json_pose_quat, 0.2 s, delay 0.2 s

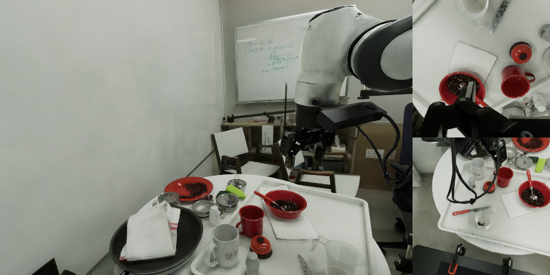R 464 28 321, 11 -15 -98, 62 78 -5, 83. Camera 392 564 534, 56 -79 -25, -83 -56 -7
{"arm": {"position": [0.464, 0.028, 0.321], "rotation": [0.077, 0.326, 0.941, -0.055], "gripper": 0.083}}

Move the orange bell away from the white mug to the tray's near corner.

{"arm": {"position": [0.499, 0.029, 0.265], "rotation": [0.055, 0.408, 0.910, -0.045]}}
